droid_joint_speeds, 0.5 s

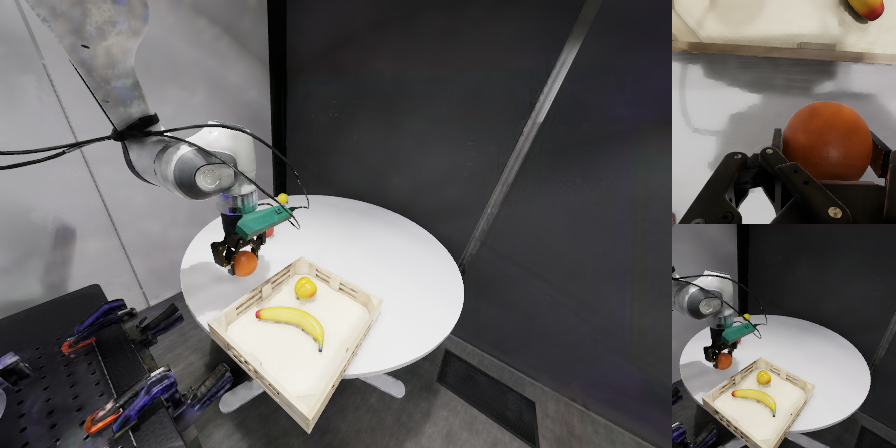R joints -11 15 10 -147 -8 161 -87, 441 9 80, -1 0 -100, -100 -9 1, 66. Camera 194 -424 476, 74 48 -47, 58 -80 11

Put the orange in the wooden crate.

[-0.30, 0.22, -0.14, 0.40, 0.02, -0.17, -0.49, 0.68]
